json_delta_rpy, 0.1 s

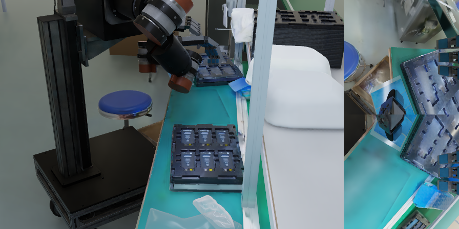R 424 -123 106, -2 -25 -97, -82 56 -13, 104, tips -101 -44 147, -139 -167 143, -112 -187 140, -83 -202 138. L 527 136 103, 16 20 -97, 98 -15 13, 105, tips -103 47 144, -134 170 142, -106 188 141, -73 197 139. Base. Camera -698 -1696 872, 47 74 -47, 84 -54 0

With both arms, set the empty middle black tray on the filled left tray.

{"right": {"position": {"x": -1.9, "y": -0.2, "z": 0.5}, "grip": 0.76}, "left": {"position": {"x": -1.3, "y": 0.4, "z": 0.7}, "grip": 0.74}}
